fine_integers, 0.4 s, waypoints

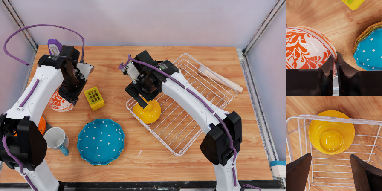R 372 -17 147, 25 26 -93, 77 -64 2, 70. L 356 274 140, 14 0 -99, -38 -92 -6, 5. Camera -14 13 891, 47 -2 -88, 0 -100 2
37156,-1654,14683,-26785,-12640,-5182,6969,35631,27443,13984,-30424,6069,-2106,525

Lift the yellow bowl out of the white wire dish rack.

37052,-1734,14662,-26807,-12576,-5222,7000,34215,25173,12653,-28923,3279,-4344,0
